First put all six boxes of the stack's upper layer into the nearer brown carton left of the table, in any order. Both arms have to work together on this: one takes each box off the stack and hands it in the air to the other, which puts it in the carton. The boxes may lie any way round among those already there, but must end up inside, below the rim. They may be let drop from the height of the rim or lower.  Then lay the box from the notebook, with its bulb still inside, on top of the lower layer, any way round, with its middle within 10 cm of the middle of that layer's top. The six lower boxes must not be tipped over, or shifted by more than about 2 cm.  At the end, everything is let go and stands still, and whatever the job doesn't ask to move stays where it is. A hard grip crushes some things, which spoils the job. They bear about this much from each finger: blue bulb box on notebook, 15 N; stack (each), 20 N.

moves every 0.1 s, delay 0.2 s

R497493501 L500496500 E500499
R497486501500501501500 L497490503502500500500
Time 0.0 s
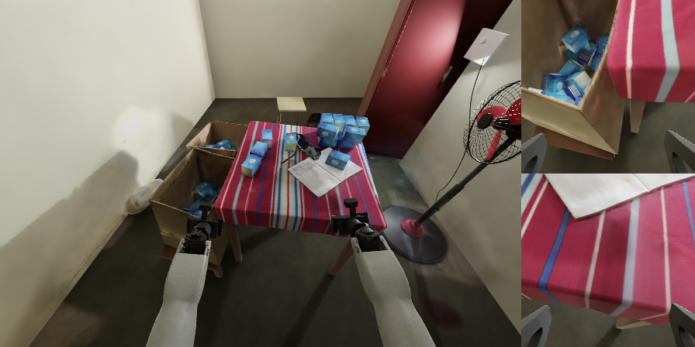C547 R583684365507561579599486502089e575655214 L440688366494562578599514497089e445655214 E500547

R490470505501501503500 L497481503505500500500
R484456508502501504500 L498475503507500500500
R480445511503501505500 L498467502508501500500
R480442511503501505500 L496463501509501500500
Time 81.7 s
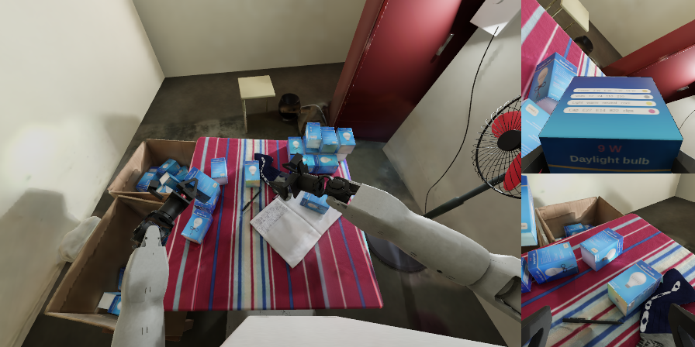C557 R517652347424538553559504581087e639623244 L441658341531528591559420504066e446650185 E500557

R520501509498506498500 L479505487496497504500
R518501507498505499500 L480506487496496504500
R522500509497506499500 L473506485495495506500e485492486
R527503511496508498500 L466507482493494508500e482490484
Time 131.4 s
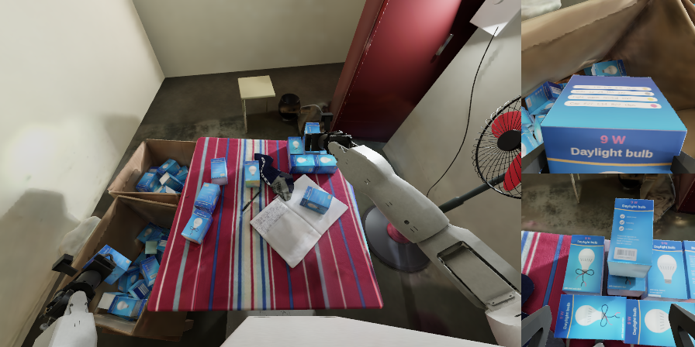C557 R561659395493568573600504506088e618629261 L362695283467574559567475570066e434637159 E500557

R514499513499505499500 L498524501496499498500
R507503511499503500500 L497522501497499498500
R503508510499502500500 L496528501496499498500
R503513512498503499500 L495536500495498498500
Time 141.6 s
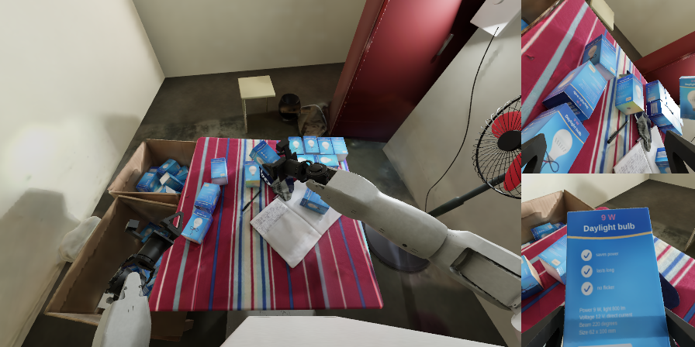C557 R509658364433544560569507572066e625626258 L434663314526532591561421510089e451641160 E500557

R478493478504490503500 L534486515506506493500
R485494485502494502500 L524489512504504495500
R485494486502494501500 L521490511504504496500e497503507
R481493482504492502500 L527488512505505495500e498503509
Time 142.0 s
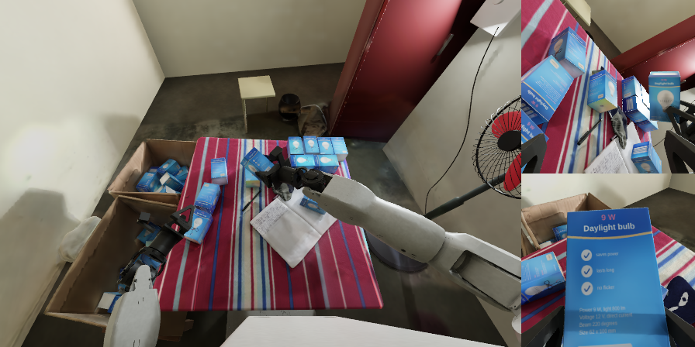C557 R502658357426540554561506579066e625626258 L444658318535524591556417501089e452642163 E500557

R477492478504490503500 L534486514506507493500
R483495484502493502500 L522489511505504495500
R487495488502495501500 L517491510504503496500
R488493489503495502500e496503498 L519492509503504496500
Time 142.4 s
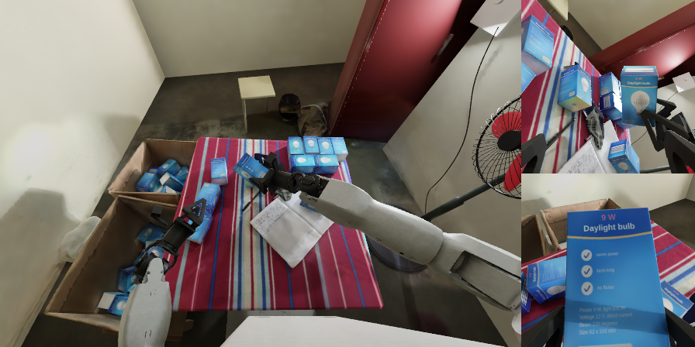C557 R495658350420537547552504585066e625627258 L455654322542515590549413492089e453644166 E500557

R488493489502495502500e496503498 L520493509503504496500
R488495490501496502500 L517491508504503497500
R490497490501496501500 L513494506503502498500
R492497492501497501500 L510496505502502498500
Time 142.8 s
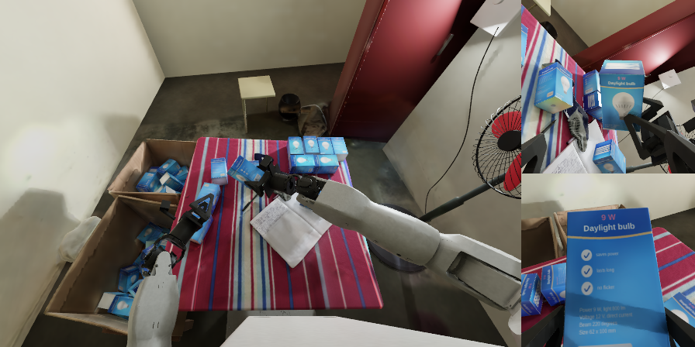C557 R492655348417534545548501588066e624627258 L461651325546509588544412486089e453646169 E500557

R494496495 L508497504
R495496495501498501500 L507496504501501498500
R494496494 L508496503501502498500
R495497495501498501500 L508496504
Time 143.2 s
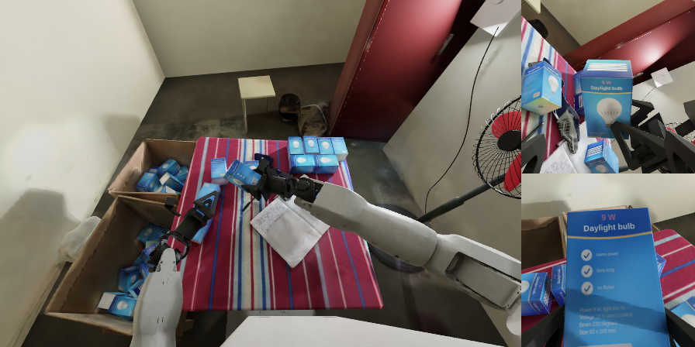C557 R489656345415533542545501589066e623628258 L464650326548507587543411484089e454646171 E500557

R495496495501497501500 L508496504502501498500
R496496496 L505497503
R498498498 L503499501
R499497500
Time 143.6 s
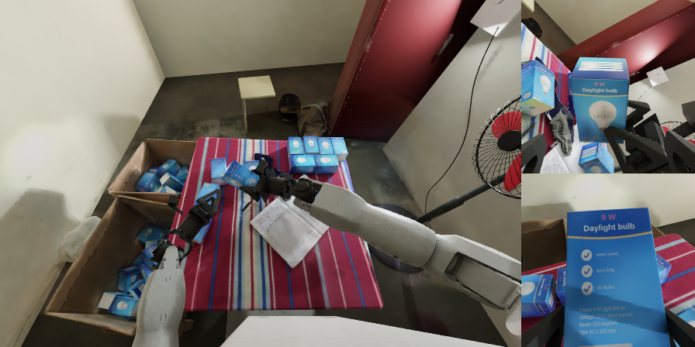C557 R488656343414532540542501591066e623628258 L467649327549505587541410482089e454647172 E500557

R499497500
R499497500
R498497500
R499497500
R499498500
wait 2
